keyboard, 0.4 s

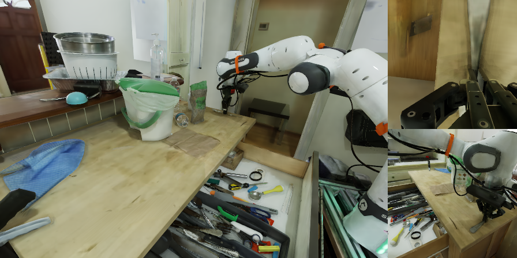R 215 407 1066, 0 100 0, -42 0 -91, 9. Camera 423, 3 45 89, 100 -6 0

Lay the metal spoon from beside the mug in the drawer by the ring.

> d25 r37 s44 e3 x9
